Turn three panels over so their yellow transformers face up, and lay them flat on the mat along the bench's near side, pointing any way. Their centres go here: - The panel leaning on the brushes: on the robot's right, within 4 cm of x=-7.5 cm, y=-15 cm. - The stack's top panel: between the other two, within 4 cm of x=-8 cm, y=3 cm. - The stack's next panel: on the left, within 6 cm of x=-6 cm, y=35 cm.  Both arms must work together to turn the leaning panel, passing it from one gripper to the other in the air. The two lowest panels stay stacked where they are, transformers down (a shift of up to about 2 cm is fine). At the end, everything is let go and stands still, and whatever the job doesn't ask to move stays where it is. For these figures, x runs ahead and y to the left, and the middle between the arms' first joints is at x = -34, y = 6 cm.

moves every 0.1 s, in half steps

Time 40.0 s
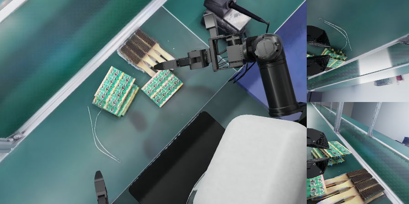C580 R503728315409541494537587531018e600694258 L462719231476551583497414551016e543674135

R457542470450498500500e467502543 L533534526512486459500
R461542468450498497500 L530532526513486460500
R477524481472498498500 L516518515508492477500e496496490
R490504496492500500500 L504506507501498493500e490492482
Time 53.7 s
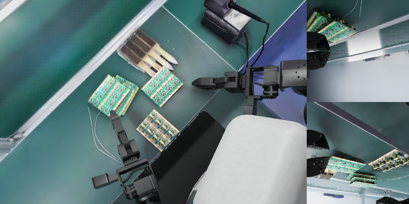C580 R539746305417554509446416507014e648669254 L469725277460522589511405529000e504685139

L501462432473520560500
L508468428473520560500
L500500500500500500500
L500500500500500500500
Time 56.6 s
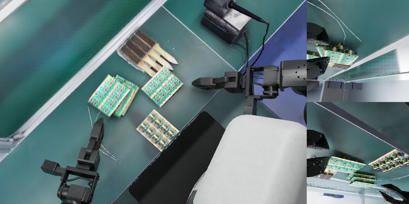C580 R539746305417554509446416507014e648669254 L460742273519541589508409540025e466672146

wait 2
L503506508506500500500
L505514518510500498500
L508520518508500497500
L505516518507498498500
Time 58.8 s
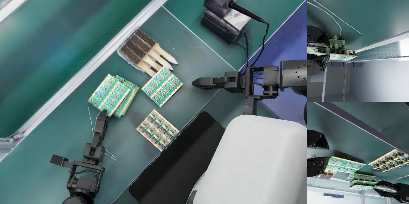C580 R539746305417554509446416507014e648669254 L462743281520517597503401516017e470680157

L496470499
L497468500504500498490
L497466500
L496464499
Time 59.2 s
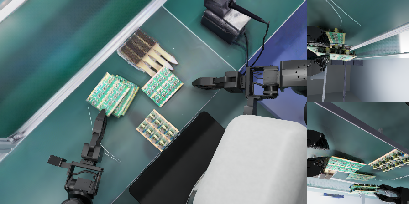C580 R539746305417554509446416507014e648669254 L462738281520515597503401515017e469678154

L499474499e507500487
L497488500e508504494
L499494501
L497494503
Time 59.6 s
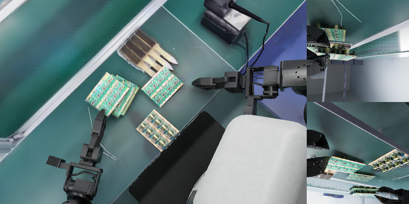C580 R539746305417554509446416507014e648669254 L462736281520515597503401515017e470678153

L499494501
L499496501
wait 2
L499510501
L500522503499500501490
L500528503496500502490
L502526504496500502490
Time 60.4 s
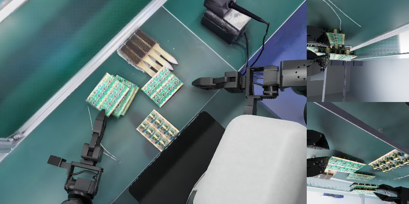C580 R539746305417554509446416507014e648669254 L461739281520516597504401516017e471679155

L499524504496498502490
L500524503496498502490
L501524501494500500490
L501522501
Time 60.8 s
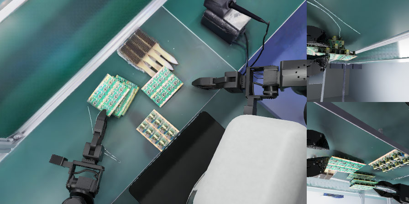C580 R539746305417554509446416507014e648669254 L461744281519519596504402519017e471680156

L499516501
L501514501497500500490
L501508501496500502514
L501502501496500502506
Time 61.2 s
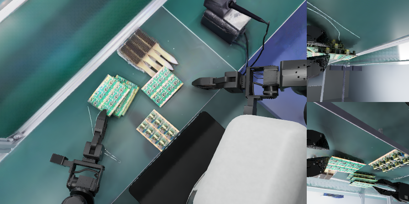C580 R539746305417554509446416507014e648669254 L461746282519521596504402521020e471681157

L500500500493500502500
L497502497490500502500
L496502496493500502500
L497502494
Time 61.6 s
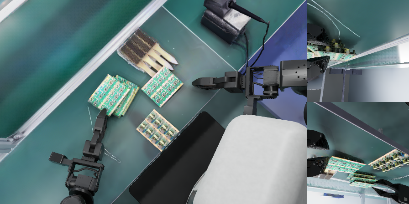C580 R539746305417554509446416507014e648669254 L461745282519525595505403525023e471680156

L497504494
L498504496
L498504496
L498504496
L497504497
L499504499
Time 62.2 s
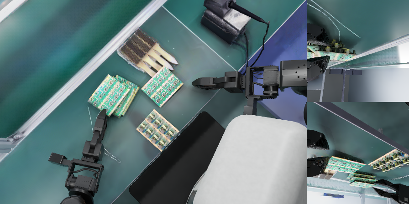C580 R539746305417554509446416507014e648669254 L461746282519526595505403525023e471680156

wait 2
L499500499507500498495
L500496497516500498495
L503500497515502495479
L504504498513502495481
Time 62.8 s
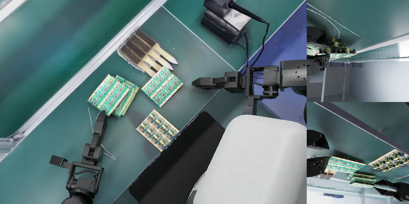C580 R539746305417554509446416507014e648669254 L461745281520516597503401516015e471681158

L501502501507500498486
L503498503504500498486
L503488503503500500486
L504482501
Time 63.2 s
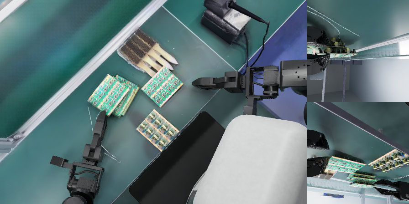C580 R539746305417554509446416507014e648669254 L461744281520514597503401514015e471681158

L501470501
L499468499
L499464499
L501462499503500500490
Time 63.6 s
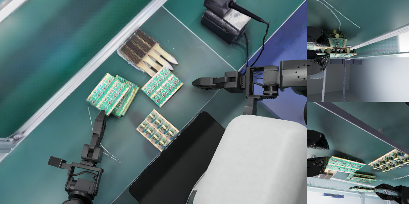C580 R539746305417554509446416507014e648669254 L461739280519514597503401513015e471679155

L500474500
L500490500
hold
L501496501
L500496503
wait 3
L497510494
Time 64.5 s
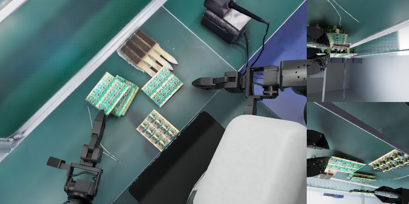C580 R539746305417554509446416507014e648669254 L461736280519512597503401512015e471679154

L497522489
L500532486
L503532489
L503528494
